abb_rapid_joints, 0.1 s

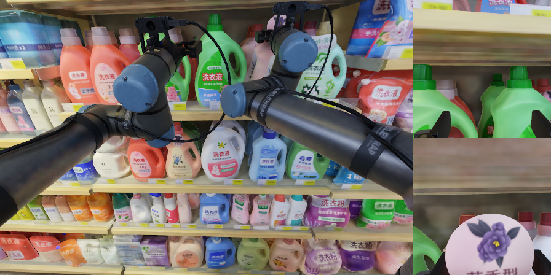R joints -53 -91 -85 8 49 -8, 641 -205 1404, 98 -10 18, -10 -100 0, 87. L joints -95 -76 -104 14 88 -1, 505 110 1387, 95 -13 27, -13 -99 0, 88. Camera -110 -5 1388, 88 7 -47, 6 -100 -3
T_ROB_R: MoveAbsJ [-52.9,-90.6,-85.3,8.1,48.8,-8.3], vmax, fine, tool0;
T_ROB_R: g_MoveTo 87.1;
T_ROB_L: MoveAbsJ [-95.2,-75.5,-104.2,14.4,88.4,-0.8], vmax, fine, tool0;
T_ROB_L: g_MoveTo 87.6;

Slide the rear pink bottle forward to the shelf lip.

T_ROB_R: MoveAbsJ [-47.0,-84.4,-92.5,10.1,43.0,-10.1], vmax, fine, tool0;
T_ROB_R: g_MoveTo 87.6;
